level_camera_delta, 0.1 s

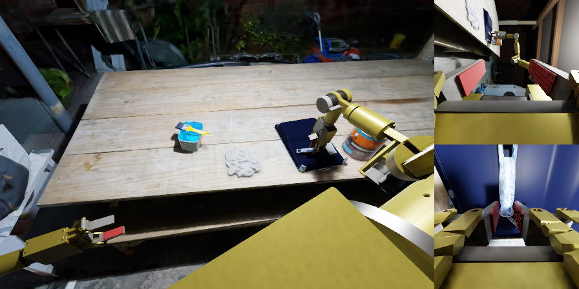R 487 817 667, 6 99 10, -15 -9 98, 24. L -283 589 204, 93 1 36, 1 -100 1, 72. Base. Head -30 48. Camera 867, 0 76 65, 100 0 0

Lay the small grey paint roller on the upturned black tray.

R500504500500500500490 L500500500500500500502 B500500500 E501500
